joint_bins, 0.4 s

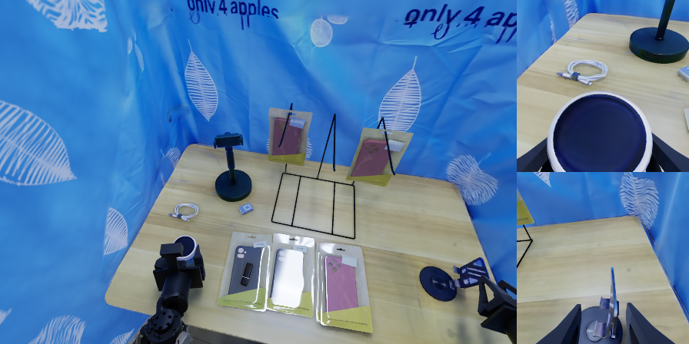R joints 44 -2 -29 134 -27 -24 4, 336 -434 149, 93 -20 -32, -25 -96 -12, 36. L joints -30 26 -10 -124 26 16 -29, 439 251 72, 93 8 -36, 9 -100 0, 63. Torso joints -345. Base. Camera 159 60 708, 66 0 -75, 1 -100 0

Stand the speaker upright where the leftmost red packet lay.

128 128 128 128 128 128 128 102 113 128 125 122 125 123 125 61 128 128 128 128
